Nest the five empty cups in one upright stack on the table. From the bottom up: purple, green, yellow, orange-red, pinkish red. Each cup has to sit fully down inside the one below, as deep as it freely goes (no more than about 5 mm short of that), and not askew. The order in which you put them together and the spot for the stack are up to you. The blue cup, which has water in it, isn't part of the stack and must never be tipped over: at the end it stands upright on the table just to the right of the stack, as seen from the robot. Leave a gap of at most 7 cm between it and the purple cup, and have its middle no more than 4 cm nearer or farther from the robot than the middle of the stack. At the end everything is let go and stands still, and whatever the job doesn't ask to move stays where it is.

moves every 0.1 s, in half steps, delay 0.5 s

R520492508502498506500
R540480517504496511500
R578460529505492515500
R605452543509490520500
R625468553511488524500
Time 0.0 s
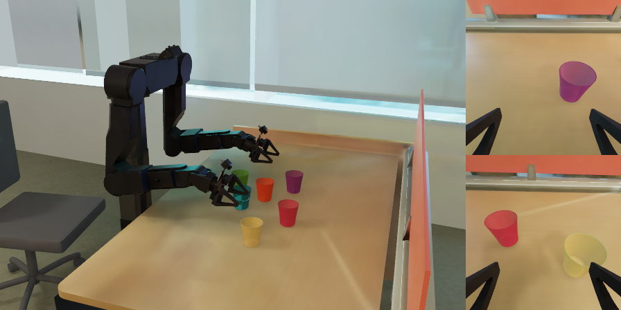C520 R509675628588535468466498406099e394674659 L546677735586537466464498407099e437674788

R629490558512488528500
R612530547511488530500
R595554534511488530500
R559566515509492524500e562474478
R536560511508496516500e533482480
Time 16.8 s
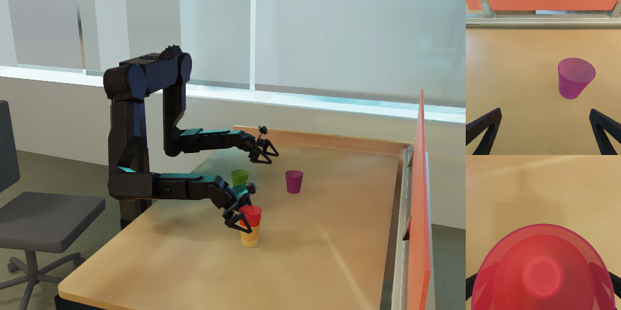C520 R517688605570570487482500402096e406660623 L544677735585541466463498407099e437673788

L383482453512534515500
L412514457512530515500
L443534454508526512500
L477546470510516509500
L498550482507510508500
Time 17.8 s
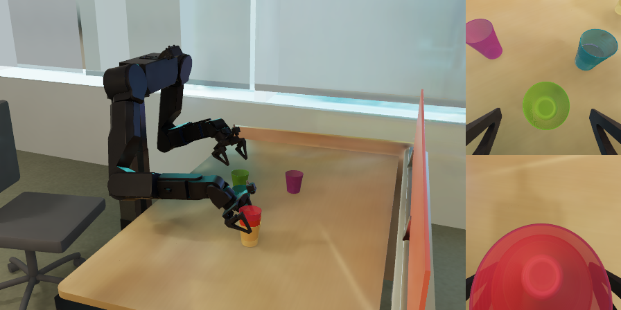C520 R517688605570570487482500402096e406659623 L505676716549569447426500432099e431672794

L502504499
L502504499
hold
hold
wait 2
L506520492
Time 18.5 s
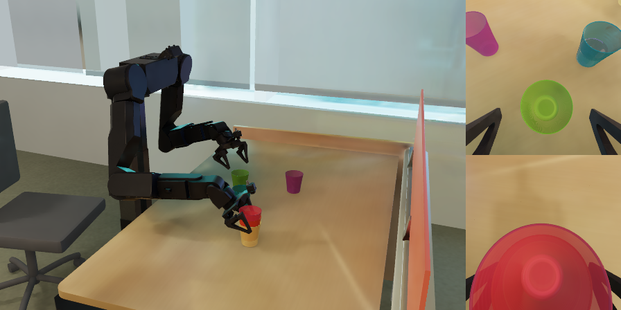C520 R517688605570570487482500402096e406659623 L506678716547571447426500433099e432672794

L510540481
L510552481
L508550480
L503530486
L499512490
L498498494
L498498494
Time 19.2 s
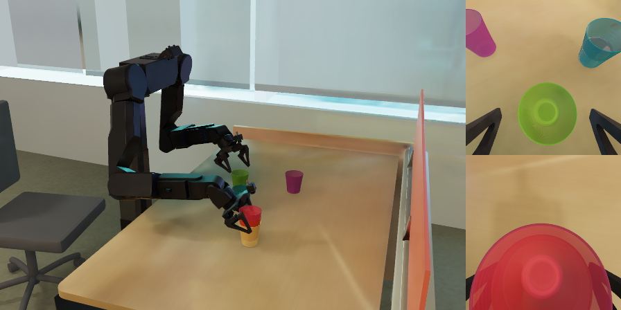C520 R517688605570570487482500402096e406659623 L508683714548570447425500434099e433672794

L498496494
L499498496
hold
hold
hold
L500498500500500500466
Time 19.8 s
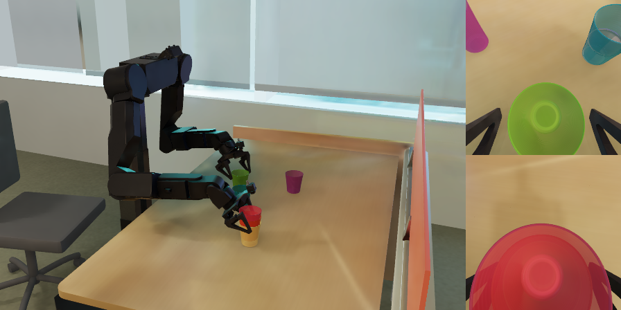C520 R517688605570570487482500402096e406659623 L509688712547571448425500434099e433672793

L500498500500500500466
L500498500500500500480
L500498500500500500493
L500498500499500498493
L500498500499500498493
L503482501
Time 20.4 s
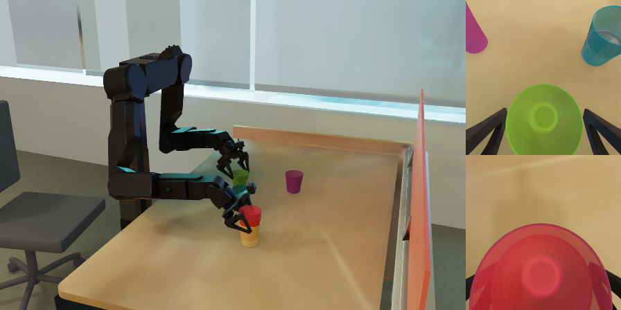C520 R517688605570570487482500402096e406659623 L509688712547571447425500433079e433672792

L506462500
L535430496
L563408492496500495490
L600406496495500491490
L614418498495500493490
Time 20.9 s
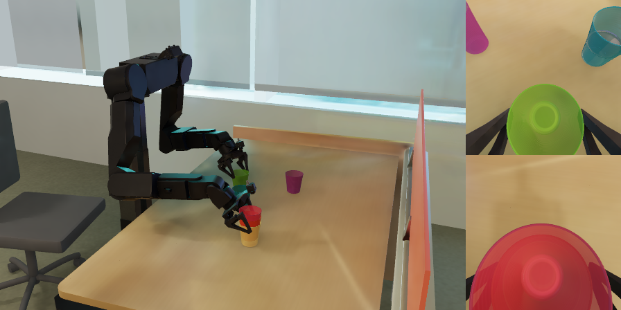C520 R517688605570570487482500402096e406659623 L509688712547571448425501433073e434672792

L625440504
L629456509
L629472511
L630482509e613452508
L621502512e598452514
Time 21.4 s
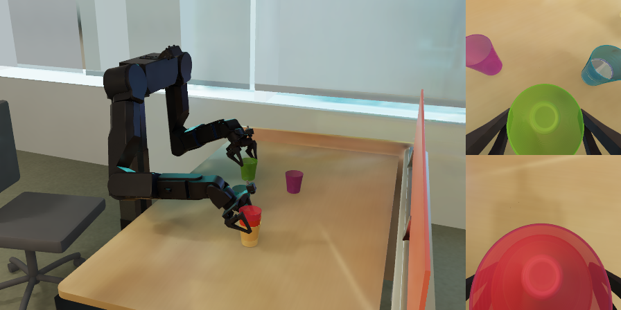C520 R517688605570570487482500402096e406659623 L520672710545571445424499435073e449672787

L607516515507498502490
L575522507
L553520506
L529514509
L513510512
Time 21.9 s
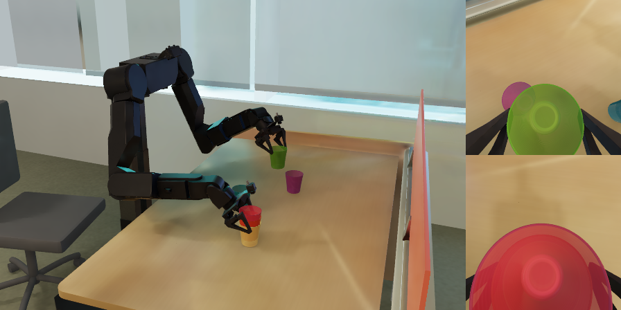C520 R517688605570570487482500402096e406659623 L550660708547569445424500435073e476666783

L506506511
L505506509
L505506509
L505506509
L505504507
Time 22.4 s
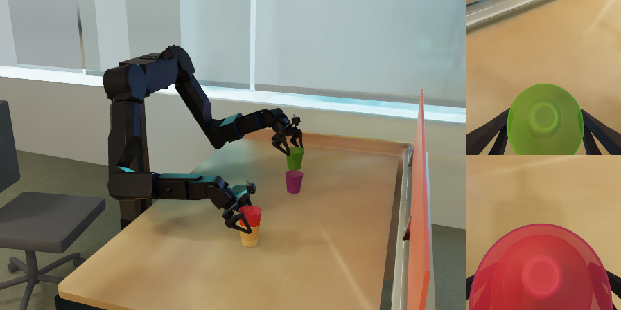C520 R517688605570570487482500402096e406659623 L564662708546571446424500435073e487659783

L501502504
hold
hold
L497516499
L493534498
L489558500
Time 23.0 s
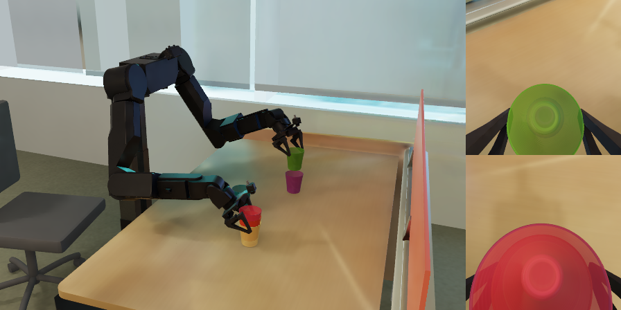C520 R517688605570570487482500402096e406659623 L564663710546571447425500434073e487659783

L485578501
L485582501504500505490
L487578498
L489566498
L489556498
L491534499
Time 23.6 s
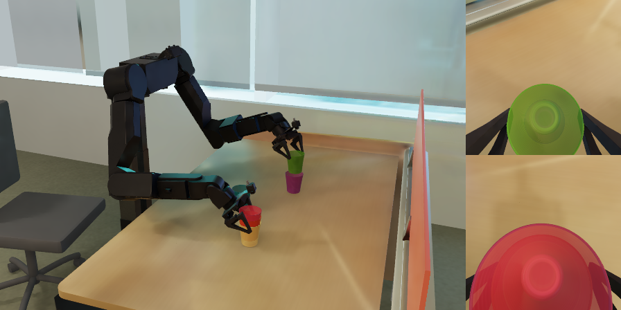C520 R517688605570570487482500402096e406659623 L564668709548569446424501435073e486660784

L494518500
L496508499501500502525
L495508498500500500525
L495506498500500500518
L494508500
